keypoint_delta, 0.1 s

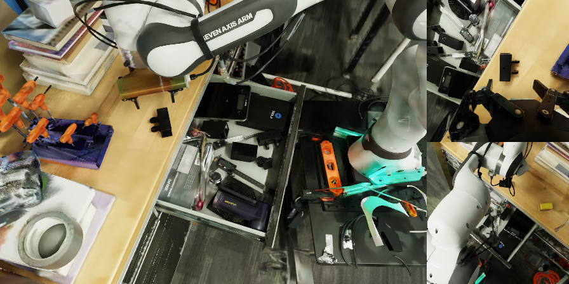R -154 607 479, 0 100 -1, -97 0 -24, 85. Camera 1037, 0 86 51, 100 0 0

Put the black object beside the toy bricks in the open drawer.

R498500498497501500505501502
